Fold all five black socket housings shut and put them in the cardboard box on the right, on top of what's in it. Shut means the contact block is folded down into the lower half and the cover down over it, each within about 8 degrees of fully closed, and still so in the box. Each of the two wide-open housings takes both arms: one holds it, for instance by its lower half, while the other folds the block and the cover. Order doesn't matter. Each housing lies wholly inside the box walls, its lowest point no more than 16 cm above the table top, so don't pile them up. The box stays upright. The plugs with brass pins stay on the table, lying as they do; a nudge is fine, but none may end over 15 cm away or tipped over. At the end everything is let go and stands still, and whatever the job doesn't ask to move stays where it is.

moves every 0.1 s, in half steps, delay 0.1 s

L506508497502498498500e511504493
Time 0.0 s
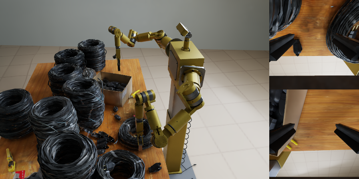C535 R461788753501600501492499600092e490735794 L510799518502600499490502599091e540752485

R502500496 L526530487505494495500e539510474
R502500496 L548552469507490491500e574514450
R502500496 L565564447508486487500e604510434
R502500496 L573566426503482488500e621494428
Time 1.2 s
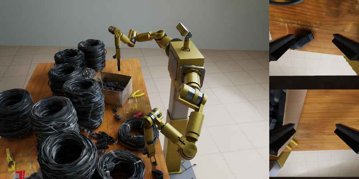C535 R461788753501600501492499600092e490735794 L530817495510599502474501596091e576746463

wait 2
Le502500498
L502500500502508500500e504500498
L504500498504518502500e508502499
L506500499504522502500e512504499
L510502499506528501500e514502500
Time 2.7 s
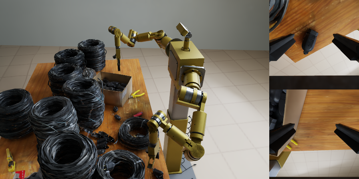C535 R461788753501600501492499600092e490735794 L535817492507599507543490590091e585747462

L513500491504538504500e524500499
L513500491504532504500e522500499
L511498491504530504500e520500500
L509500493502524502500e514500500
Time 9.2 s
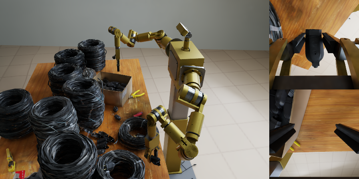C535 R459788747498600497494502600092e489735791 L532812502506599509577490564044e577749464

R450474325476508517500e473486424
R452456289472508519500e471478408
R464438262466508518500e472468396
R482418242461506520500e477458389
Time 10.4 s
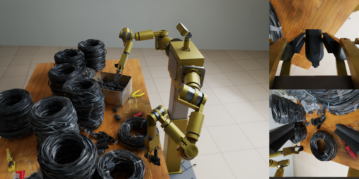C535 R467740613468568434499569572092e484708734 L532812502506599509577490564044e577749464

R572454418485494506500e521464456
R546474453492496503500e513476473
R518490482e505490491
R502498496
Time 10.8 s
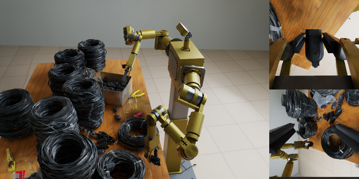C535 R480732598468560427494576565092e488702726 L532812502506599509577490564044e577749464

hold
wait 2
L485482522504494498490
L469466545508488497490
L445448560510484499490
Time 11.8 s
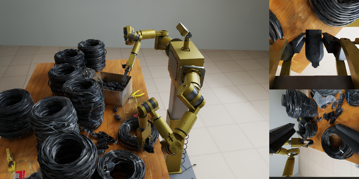C535 R479732598468560427494576565092e488701726 L519799518508598520563480575044e555747471

L429436574514482498490e426468533
L429436572514482498490e432462530
L430436568514482498490
L429436570514482498490
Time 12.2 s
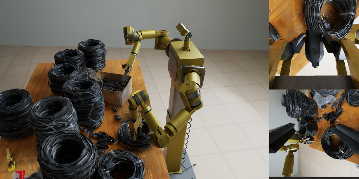C535 R479732598468560427494576565092e488701726 L505787532507595531551470581044e540742479

L431438570514482498490
L433438573512482497490
L435438573513480495490
L435436573515482496490
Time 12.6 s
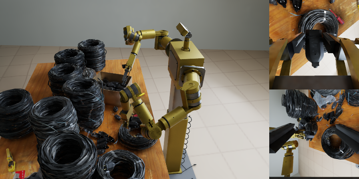C535 R479732598468560427494576565092e488701726 L491774547505591541537460584044e528736488

L437438575514482498490
L440438578512482497490
L443438576513482495490
L446438578513482495490
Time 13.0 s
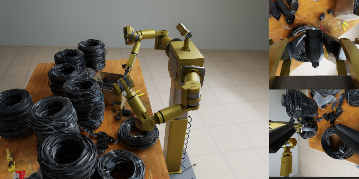C535 R479732598468560427494576565092e488701726 L478762562501587550523451584044e520728496

L450438581513482495490
L458438586514482498490
L463438588514482498490
L479440592513482495490
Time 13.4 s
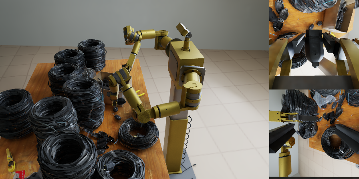C535 R479732598468560427494576565092e488701726 L468750579496581558508442581044e514722505

L493440594513482495490
L510442584508488499490
L524446573506494499490
L523456557
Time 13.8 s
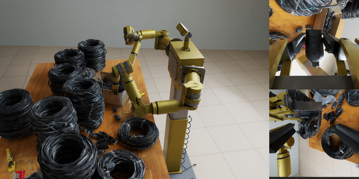C535 R479732598468560427494576565092e488701726 L467738596491577564496436577044e511718512

L519466543
L509480523
L503492508
hold
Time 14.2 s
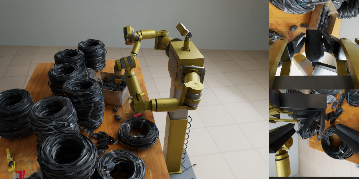C535 R479732598468560427494576565092e488701726 L470732603490576565496435576044e509714517

hold
hold
R500500500500500500460
R500500500500500500460
R500500500500500500460
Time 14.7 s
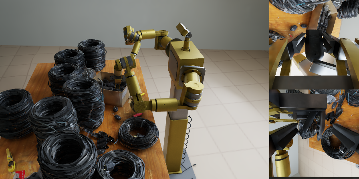C535 R479732598468560427494576565072e488701726 L470732603490576565496435576044e509714517

R500498500500500500460
R500498500500500500460
R500500500500500500465
R500500500500500500475
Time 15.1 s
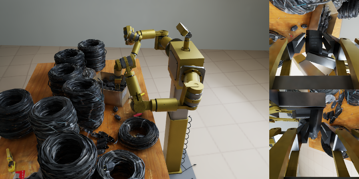C535 R480732598469561427494576565026e488701726 L470732603490576564496435576044e509714517

R500498498500500500475
R500498498500500500475
hold
L502500502500498500540
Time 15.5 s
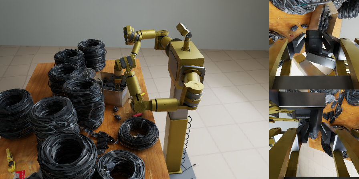C535 R480732598469561427495575565026e488701726 L470732603490576564496435576043e509714517

L502500500500500500540
L500500500500500500540
L500500500500500500520
L500500500500500502508
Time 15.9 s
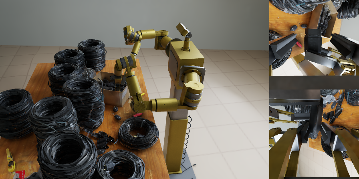C535 R480732598469561427495575565026e488701726 L470732603490576564496435576086e509714517

hold
hold
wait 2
R490508513502500500490e495500509
R466532548508504501490e485498539
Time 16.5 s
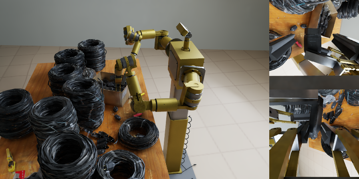C535 R479732598469561427494575565026e488701727 L471732604490576564497435576089e509714517

R434564599516508502490e473496575
R412594649524512501490e467494611
R405616694529516495490e471492640
R416630732531518490490e481492661
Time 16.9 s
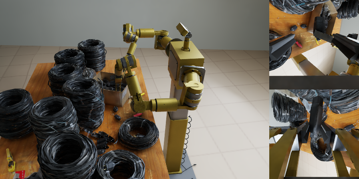C535 R467747621465570437498566575026e484700743 L471732604490576564497435576089e509714517

R438636754534522486490e496494669
R469634758532524482490e513496665
R504620742527522477490e526500652
R525600710523520477490e535502633
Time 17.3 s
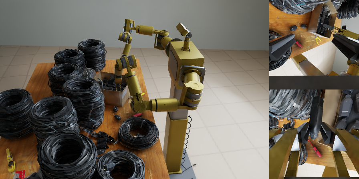C535 R459775670468586460516546587026e483699774 L471732604490576564497435576089e509714517

R533572661516516480490e533502599
R525540596510510487490e523502559
R509516539503504494490e511502525
R501504508
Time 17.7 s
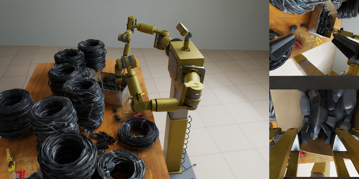C535 R465788698476593472529535589026e489700792 L471732604490576564497435576089e509714517

R500500502
hold
hold
L496508498498502500500e500500500
L485532488494504503500e502508498
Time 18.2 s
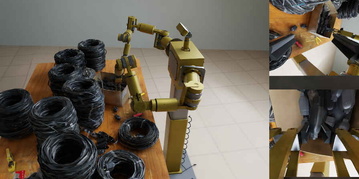C535 R465788699476593472529535589026e489700793 L470732603490576564497435576089e509715516

L473564475487506511500e503520492
L466596462478510514500e506530487
L462622445472512515500e510536483
L462642431468518514500e512544481
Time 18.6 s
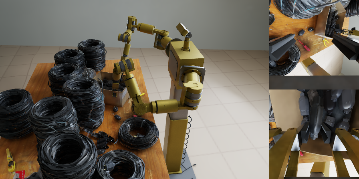C535 R465788699476593472529535589026e489700793 L464747598487582556508445583089e510719515

L469656420464524514500e514546480
L478660411460526513500e517548478
L491660406461530509500e519548478
L501654405461534507500e521546478
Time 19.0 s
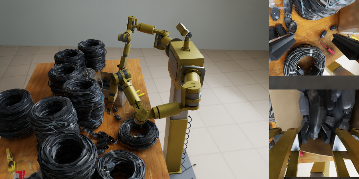C535 R465788699476593472529535589026e489700793 L458778581485593535530471591089e513728511

L509642404463534504500e520542480
L516624413468532500500e520538482
L519600426472526499500e518532486
L519574444480520500500e514524488
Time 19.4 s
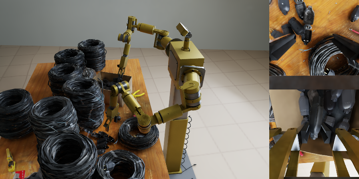C535 R465788699476593472529535589026e489700793 L459805563488598514553495584089e517735508

L514544467488514499500e509514491
L508518485496506500500e504504496
L500504498
hold
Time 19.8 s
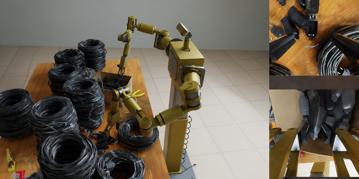C535 R465788699476593472529535589026e489700793 L461812557489599508561501580089e518738506

hold
hold
R500506500 L498506498498502498467
R500512500 L495514495498506498467
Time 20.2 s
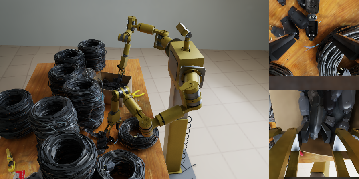C535 R465788699476593472529535589026e489700793 L461813557489599508561501579085e518738506

R502516500 L493516495500508500476
R502518500 L493516495500508500495
R500514500 L495514495
R500512500 L496514498
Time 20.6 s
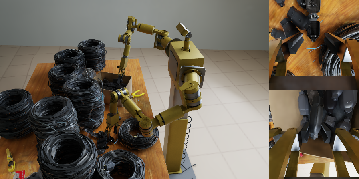C535 R465791699476593471529535589026e489701793 L460816556490599508565501576055e518739506

R500514500 L498518500
R502516500 L500520502
R502516502 L500518502
R502514502 L500516502
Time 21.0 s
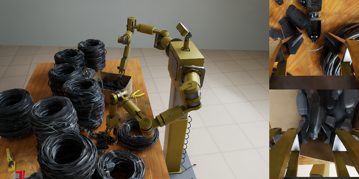C535 R465793699476593471529535589026e489702793 L459819556490599508565501576055e519740506

R502512500e498494496 L500516500
R502510500e498492496 L500514500
R500508500 L500512500
R498508498 L500510502
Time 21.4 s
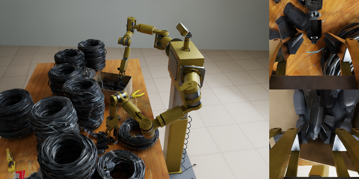C535 R465796699476593472529535589026e489702793 L459822556490599508565501576055e519741507

R500508500 L500510502
R500508502 L500508502
R500508500 L500508500
R502506500 L500508500
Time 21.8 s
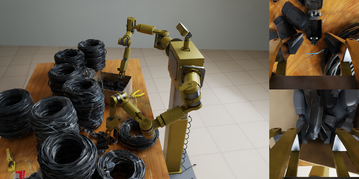C535 R465797699476593471529535589026e489702793 L459824556490599508565501576055e519742507

R502506500 L500508500
R500506500 L500506500
R500506500 L500504502
R500504500e500490496 L500504502
